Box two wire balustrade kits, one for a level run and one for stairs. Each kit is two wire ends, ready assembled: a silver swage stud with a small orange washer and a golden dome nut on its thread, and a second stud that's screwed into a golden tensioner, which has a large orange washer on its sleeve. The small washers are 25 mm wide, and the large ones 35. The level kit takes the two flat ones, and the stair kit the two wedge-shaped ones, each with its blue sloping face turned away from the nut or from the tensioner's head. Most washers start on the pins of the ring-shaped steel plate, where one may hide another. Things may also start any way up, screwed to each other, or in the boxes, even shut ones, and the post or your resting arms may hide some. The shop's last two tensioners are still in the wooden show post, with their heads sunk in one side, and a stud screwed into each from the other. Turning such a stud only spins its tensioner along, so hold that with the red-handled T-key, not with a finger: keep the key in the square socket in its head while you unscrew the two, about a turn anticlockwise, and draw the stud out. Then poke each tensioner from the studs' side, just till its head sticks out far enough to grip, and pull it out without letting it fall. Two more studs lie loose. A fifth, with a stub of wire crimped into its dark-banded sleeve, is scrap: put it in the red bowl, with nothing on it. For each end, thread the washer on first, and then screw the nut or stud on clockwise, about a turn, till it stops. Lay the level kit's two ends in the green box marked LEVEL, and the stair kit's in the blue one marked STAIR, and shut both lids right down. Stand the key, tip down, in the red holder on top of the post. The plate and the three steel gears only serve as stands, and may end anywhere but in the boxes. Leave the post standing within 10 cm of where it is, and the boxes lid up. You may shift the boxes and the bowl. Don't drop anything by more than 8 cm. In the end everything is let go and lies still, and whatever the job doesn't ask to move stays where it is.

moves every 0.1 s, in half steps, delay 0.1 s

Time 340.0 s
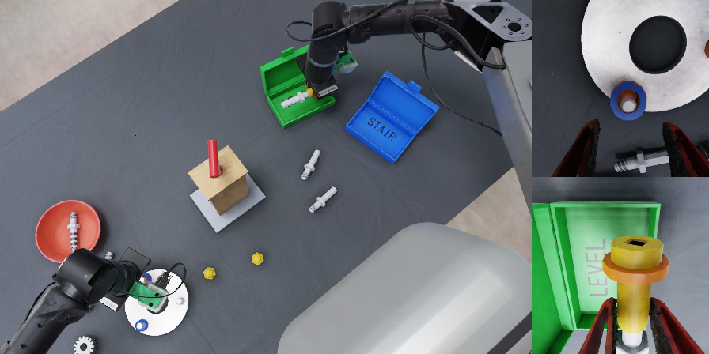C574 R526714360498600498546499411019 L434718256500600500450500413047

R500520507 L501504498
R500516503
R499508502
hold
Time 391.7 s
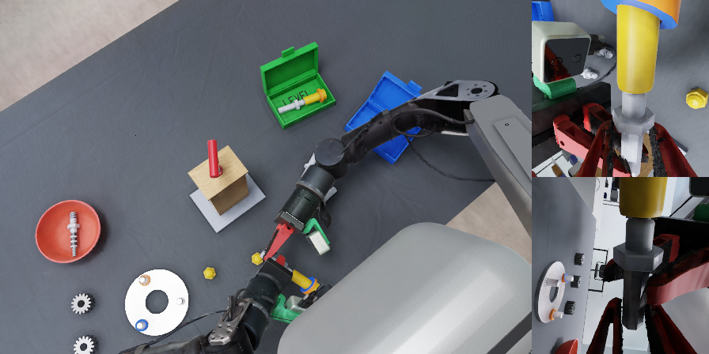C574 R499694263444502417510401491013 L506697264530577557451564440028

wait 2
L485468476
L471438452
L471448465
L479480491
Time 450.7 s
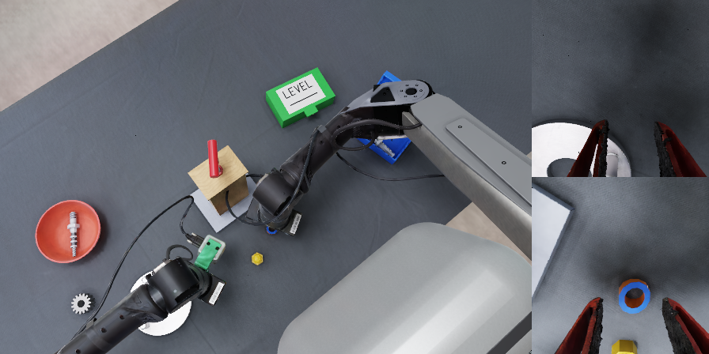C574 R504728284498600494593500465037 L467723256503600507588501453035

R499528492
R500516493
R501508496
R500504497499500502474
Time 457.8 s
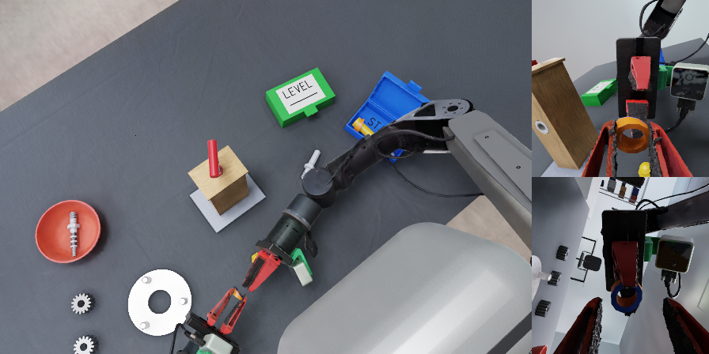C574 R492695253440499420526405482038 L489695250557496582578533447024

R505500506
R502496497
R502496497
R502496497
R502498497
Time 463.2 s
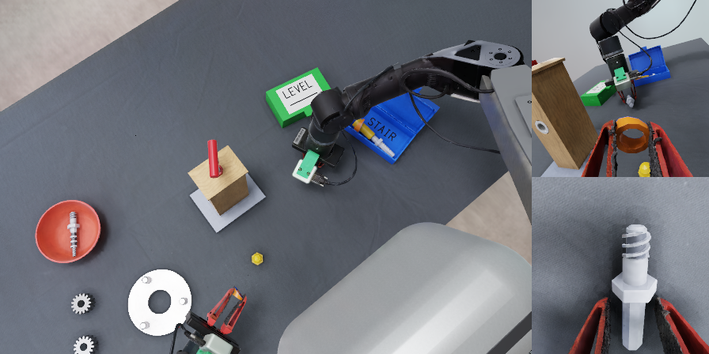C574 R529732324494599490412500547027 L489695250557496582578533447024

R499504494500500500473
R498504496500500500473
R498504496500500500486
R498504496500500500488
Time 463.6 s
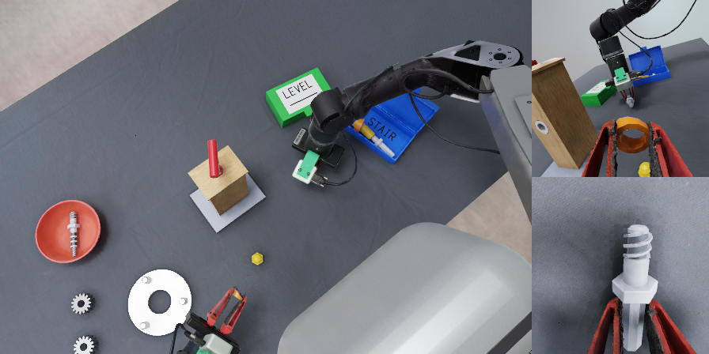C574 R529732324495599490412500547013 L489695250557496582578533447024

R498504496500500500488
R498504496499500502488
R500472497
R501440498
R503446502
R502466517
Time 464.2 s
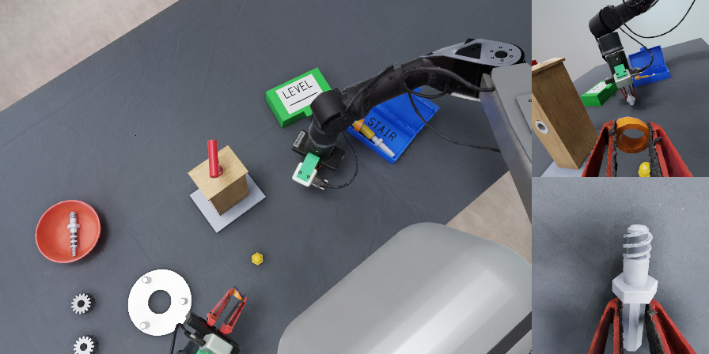C574 R528728321494599488412500547013 L489695250557496582578533447024

R503486512
R504492508
R502494504
R503496502
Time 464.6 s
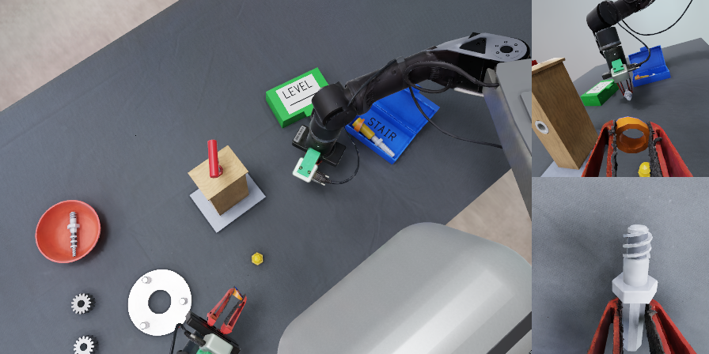C574 R528726323494599489412499547013 L489695250557496582578533447024

hold
hold
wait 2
R483484477494502505490 L497480488494502521490
R467466452486506512490 L494460475489506544490
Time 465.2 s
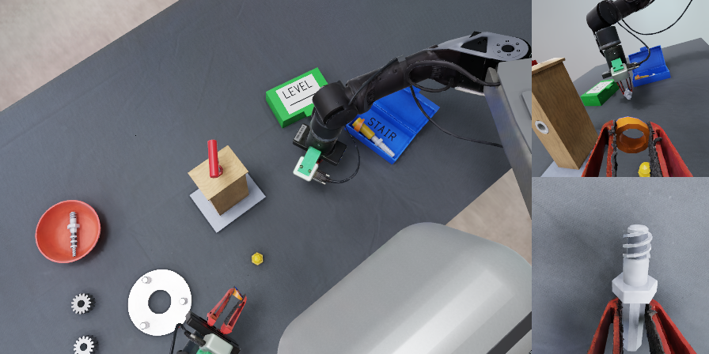C574 R528725322494599489412500548013 L489696250557499582577534447024

R439462415475508523490 L500438447486516557490
R424468392467510530490 L509436429485522562490
R422472382466510532490 L516448427490528563490
R423474378466510532490 L520462432490532555490
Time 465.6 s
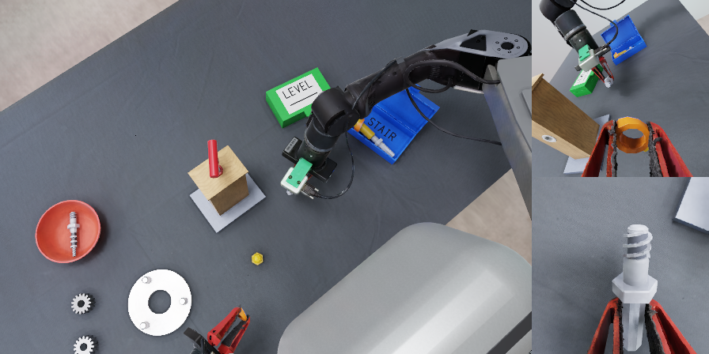C574 R517718307477593473417495556013 L492686239561530573552555435024

R424476376463510532490 L513480447493538552490
R425478374463510532490 L506490459497544556490
R426478373464510530490 L487502485500544556490
R426478370464510530490 L474508501503546555490
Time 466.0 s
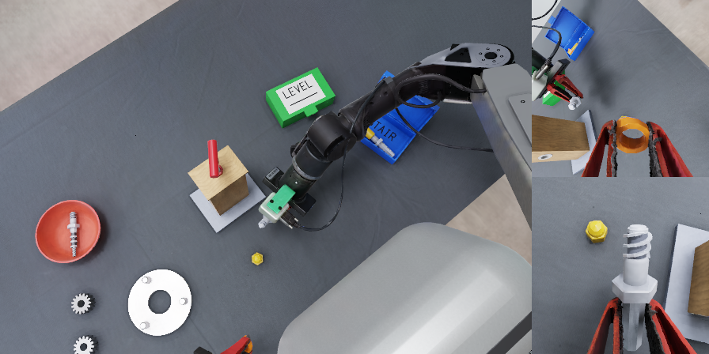C574 R502712286454577456425492565013 L493685229561558554508563423024

R424478369463510532490 L460506522504548554490
R426478367461510531490 L451502538504550554490
R428478364461510531490 L437490552503554558490
R428476361463508532490 L431476558501560564490
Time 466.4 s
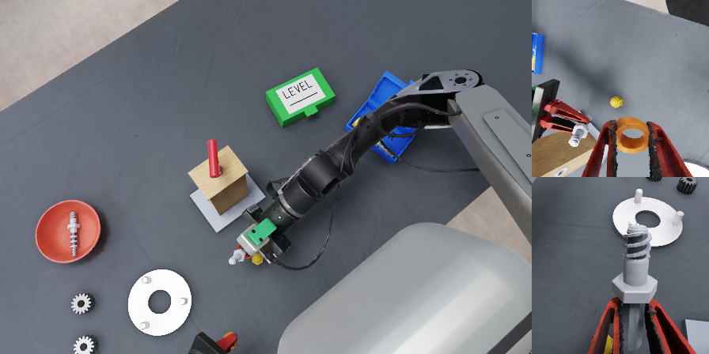C574 R486706264434553446434493575013 L485687231550580534459556429024

R439482375466506527490 L436464554499552557490
R448484390470504522490 L447458545497544546490
R472492431483502512490 L475486529499526527490
R491498463494498505490 L496514522501510511490
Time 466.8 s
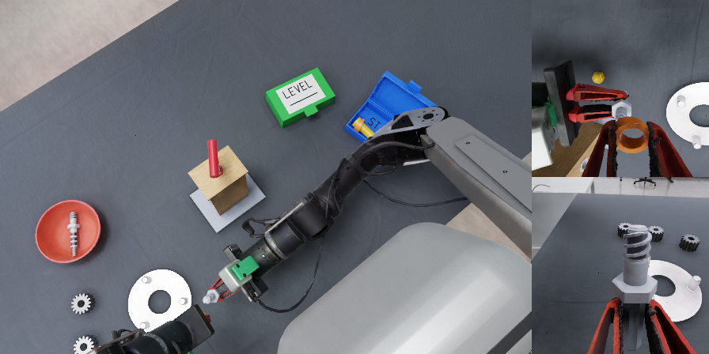C574 R475702245424530443439498579013 L473682239528594520421534448024

R499498484 L505520506
R498500496 L504512498
R500500497 L501504498
hold
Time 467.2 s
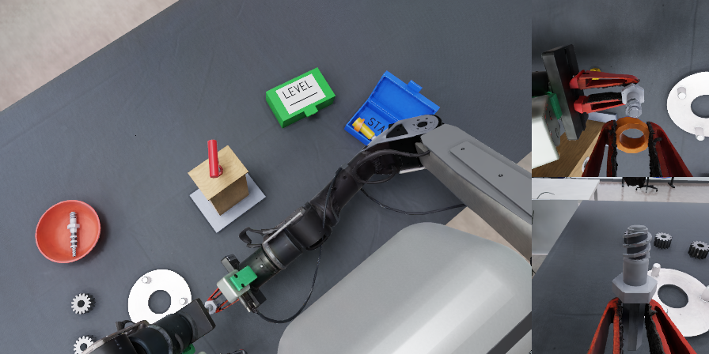C574 R475702242424528442439499579013 L473684241525595519419532451024

hold
hold
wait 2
L502510504492500501490
L505518506486502502490
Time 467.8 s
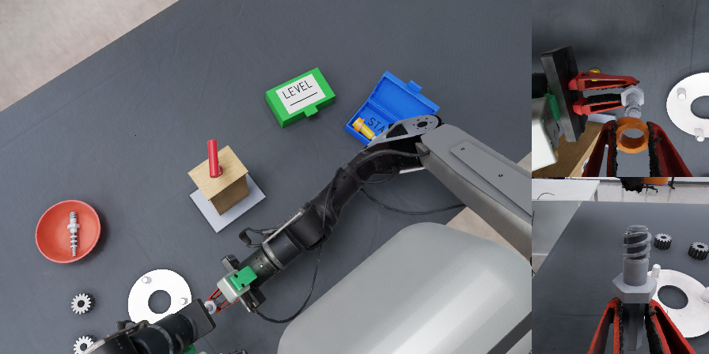C574 R475702242424527441439499579013 L473684241525595519419531450024

L508514506490504500490
L506506502
L502504501
L499506502
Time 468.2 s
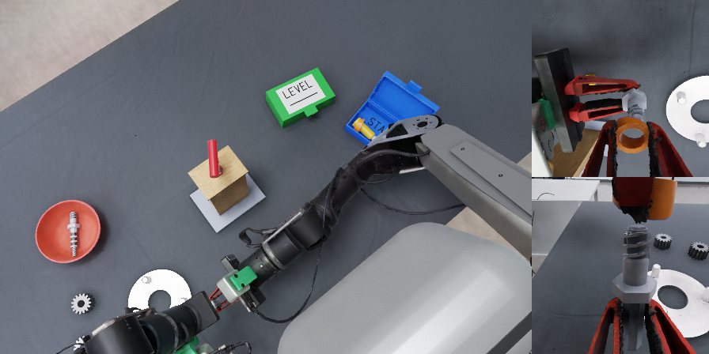C574 R475702242424527441439499579013 L474686242525596513418528450024

L500506500
hold
hold
hold
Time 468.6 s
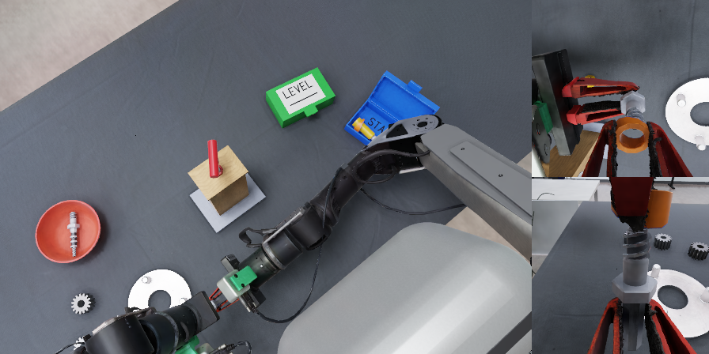C574 R475702242424527441439499579013 L474687242525596513418528449024

hold
L498494499
L498490496
L498492496
L497494500
L498500503
L498504503
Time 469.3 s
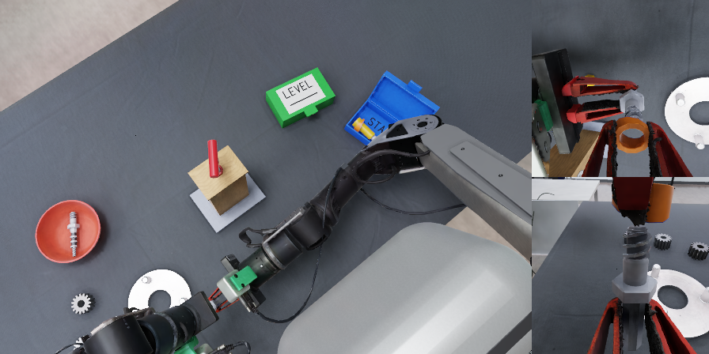C574 R475702242424527441439499579013 L474687242525596513418528449024

L500510503
L500512500
L502512501
L502510501
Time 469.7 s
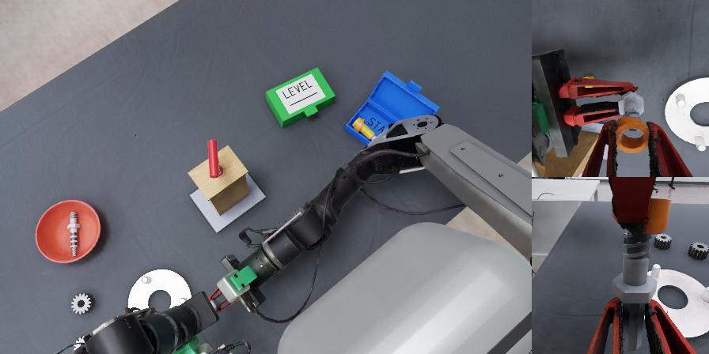C574 R475702242424527441439499579013 L474688242525596513418528450024

L502506501
hold
hold
hold
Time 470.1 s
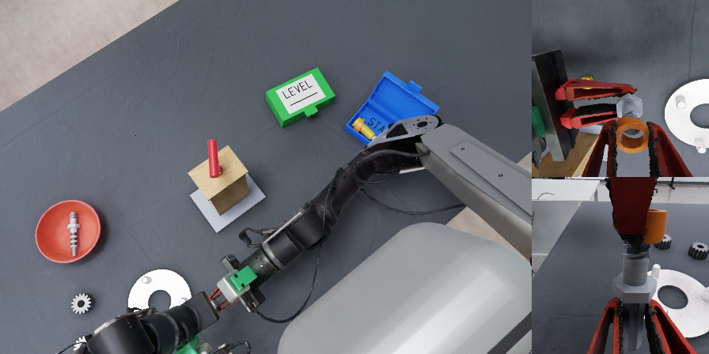C574 R475702242424527441439499579013 L474689242525596513418528449024

L501502498503498502490
L501504496508498506490
L499504494506500505490
L503502492
L500504497
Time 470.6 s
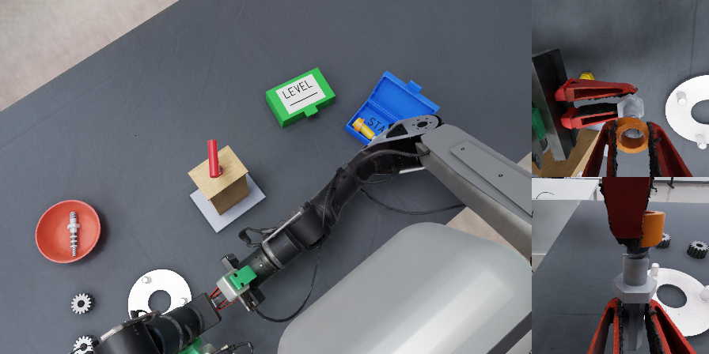C574 R474702242424528442439498579013 L474690242522596516418528450024

L502506501
L502508501
L503508500
L504508498
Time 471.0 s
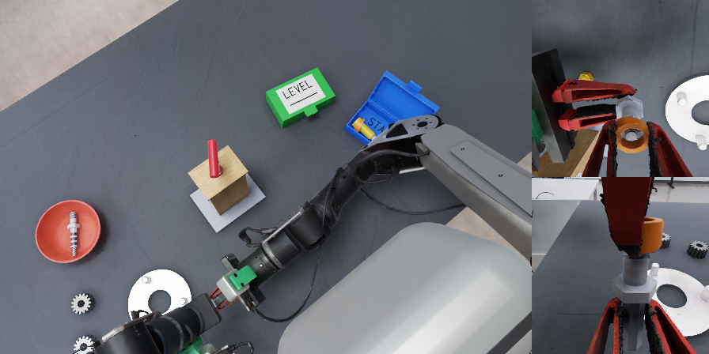C574 R474702242424528442439498579013 L474691242522596517418528450024

L504508498
L501506498
L500504497
hold
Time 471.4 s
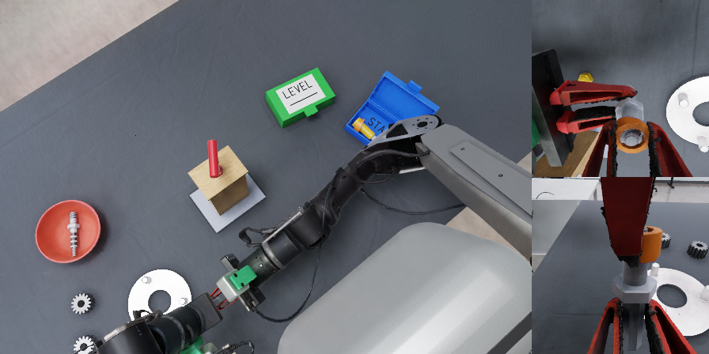C574 R474702242424528442439499579013 L474692242522596517418528450024

hold
L502510501
L505518504
L504516501
L503508500
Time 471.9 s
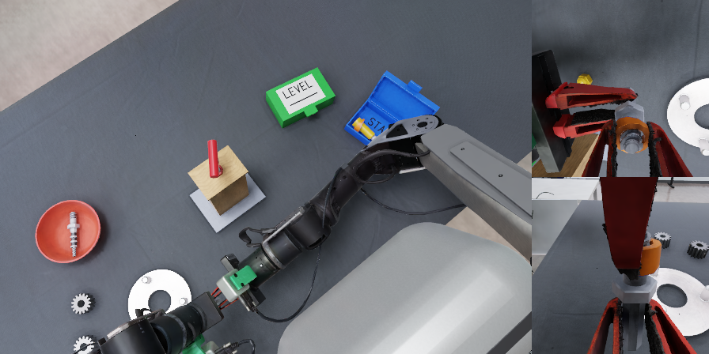C574 R474703242424528442439499579013 L475694243522596517418528450024

L500502500498500499524
L500500500498500499524
L500500500500500500517
hold
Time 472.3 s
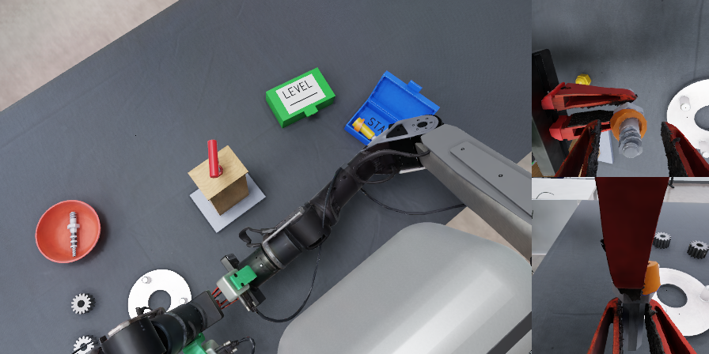C574 R474703242424528442439499579013 L474695243522596516418528449045

hold
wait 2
L493466492
L488434486
L485446496
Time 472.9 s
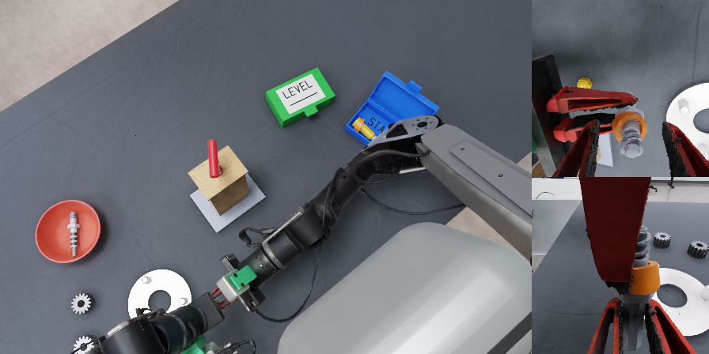C574 R474703242424528442439499579013 L475692241523596514418527449046

L488476503
L499496502
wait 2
R529482462 L502472507500504500500
R558464424 L504448511500508503500
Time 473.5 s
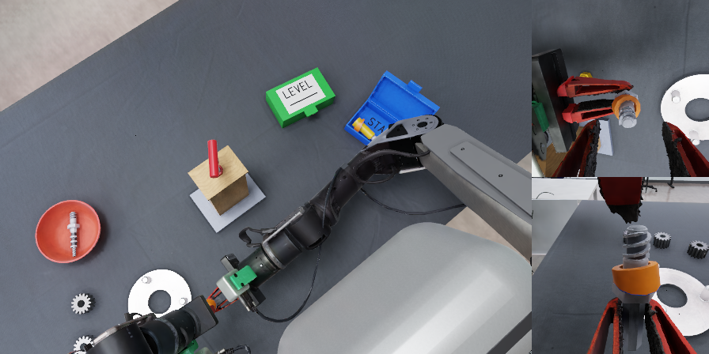C574 R475702242423528442439498580013 L473687241522596514418527450046

R578454398 L511440529501510506500
R579456394 L524446541501514506500
R578456396 L537462554501516506491
R578454391494498501490 L543472558501516506491
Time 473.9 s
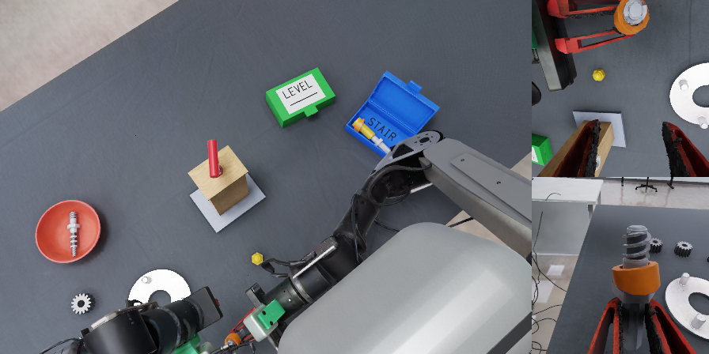C574 R488694226423529443440496580013 L476677245521597513414525455045

R549468427494498501490 L551490559498518506494
R521486463491498498490 L551500559498518506500
R502498494 L545516550499516504500
L540526543499514504500
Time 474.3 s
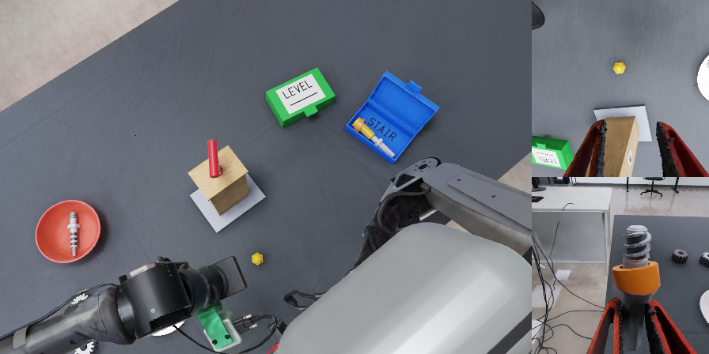C574 R496689214424526441439499579013 L485675256520598510409522464038

L533550536496516505500
L531566532496518505500
L530598523496522505500
L527620518495524506500
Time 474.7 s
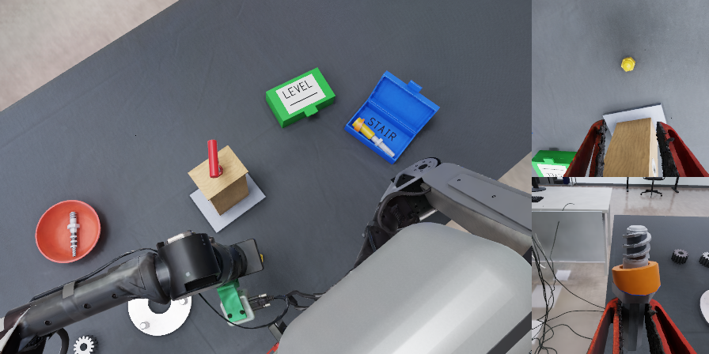C574 R496689214424526441439499579013 L490685264516598508405518475038

L524632511492524507500
L525630509491524505500
L521604506493520502500
L519580502496514502500
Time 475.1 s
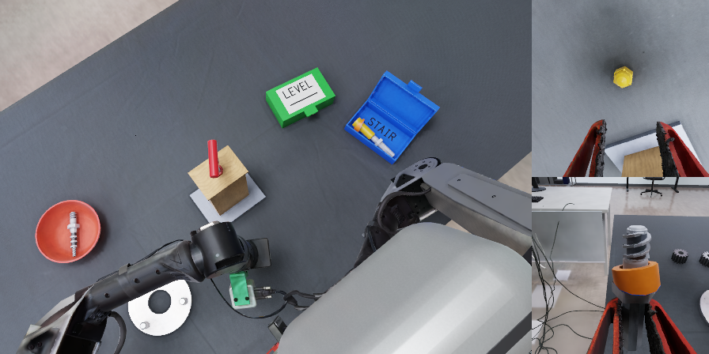C574 R496689214424526441439499579013 L493708267512599503401512492038

L509554502498508503500
L506540499
L504528498
L501522498
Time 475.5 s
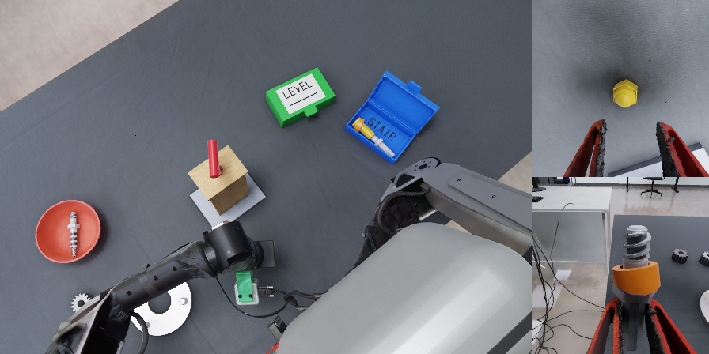C574 R496689214424526441439499579013 L494718267511599501401511497038

L500514500
L500508500
hold
hold
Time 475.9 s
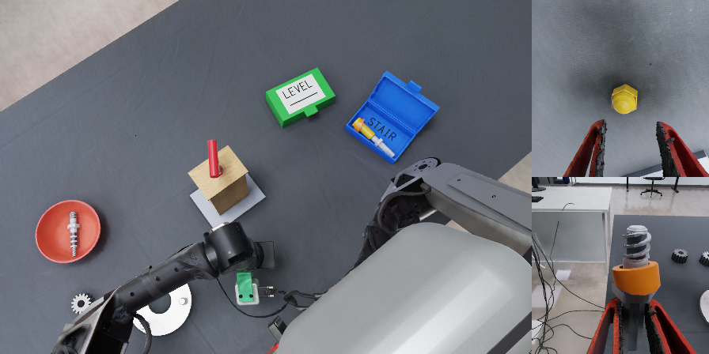C574 R496689214424526441439499579013 L494720267511599501401511497038

hold
L509522502
L516544502
L518552499
L515546497
L507532498
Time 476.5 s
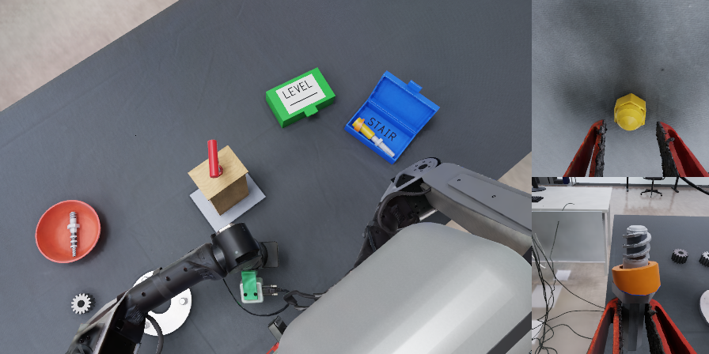C574 R496689214424526441439499579013 L496728268510599501401510497038

L504524498
L503514500
L503506500
L502500501498502499473
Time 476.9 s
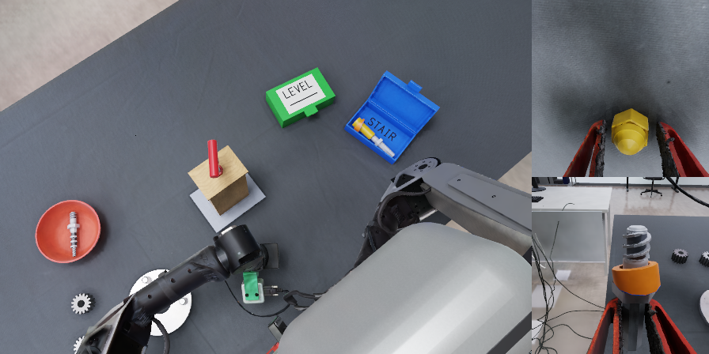C574 R496689214424526441439499579013 L497732268510599500401510497038

L502500501498502499473
L499500502500500500484
L499500502500500500487
L499500502500500500487
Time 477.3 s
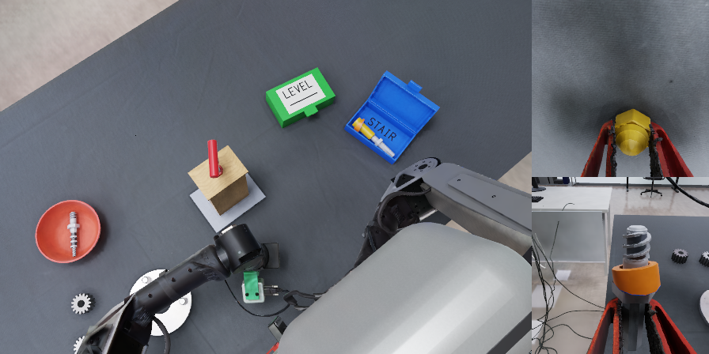C574 R496689214424526441439499579013 L497732268511599500401511497025

L499500502500500500487
L496468499
L494438498
L494448505
L492476507
L498496499
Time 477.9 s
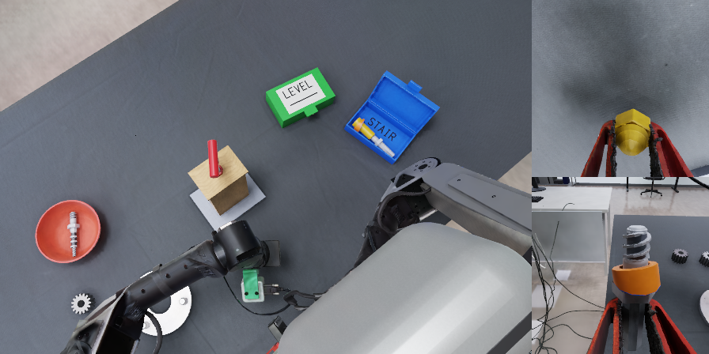C574 R496689214424526441439499579013 L497724268511599501401511498025

hold
hold
L499484494498476499490
L500470493497454498490
L499462492495428496490
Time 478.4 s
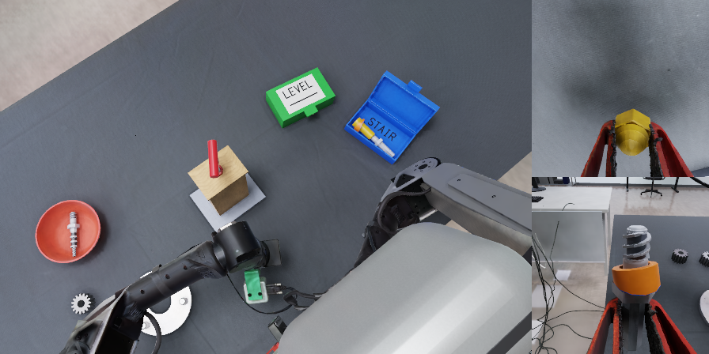C574 R496689214424526441439499579013 L497723267512599500402512485025

L496460492494406495490
L496460489490402493490
L497460488490402493490
L496462489489400494490
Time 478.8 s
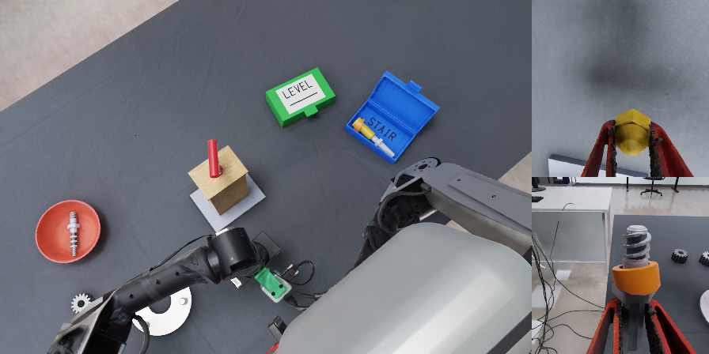C574 R496689214424526441439499579013 L497716265514599502434511426025

L498462486488400493490
L497462488489402491490
L497460488489402491490
L497462488486400492490
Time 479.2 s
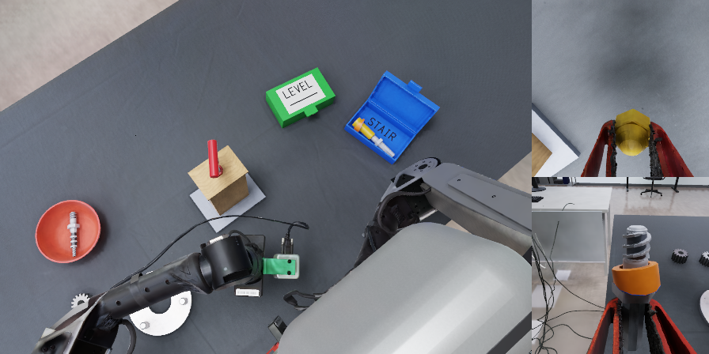C574 R496689214424526441439499579013 L497709262517598504504504400025

L497462488486400492490
L497462488486402492490
L498462486485402491490
L498462486485400491490
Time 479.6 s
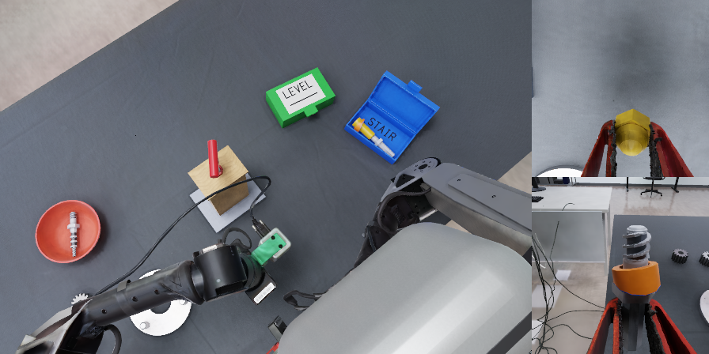C574 R496689214424526441439499579013 L496702259519598507572491431025

L497460488485400491490
R525514509 L497462488485402491490
R550526521 L495462486485402491490
R555536540501502496490 L498462483483402489490
